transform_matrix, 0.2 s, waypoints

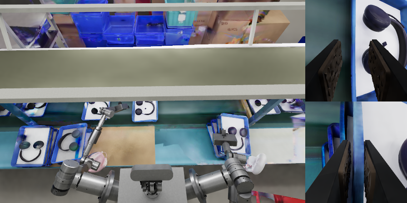R 375 -539 201, 80 -24 -56, -15 -97 21, 10. L 642 223 118, 51 -45 -73, 1 -85 53, 25. Camera -103 -1 1375, 54 -1 -84, -2 -100 0
right matrix: 0.588 -0.149 0.795 0.375 0.080 -0.967 -0.241 -0.539 0.805 0.206 -0.557 0.201; gripper: 0.010
left matrix: 0.859 0.007 0.512 0.642 0.277 -0.848 -0.453 0.223 0.431 0.531 -0.730 0.118; gripper: 0.025

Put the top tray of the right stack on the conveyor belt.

right matrix: 0.593 -0.147 0.792 0.376 0.086 -0.966 -0.244 -0.539 0.801 0.213 -0.560 0.205; gripper: 0.000
left matrix: 0.859 0.007 0.512 0.643 0.277 -0.848 -0.453 0.223 0.431 0.531 -0.730 0.118
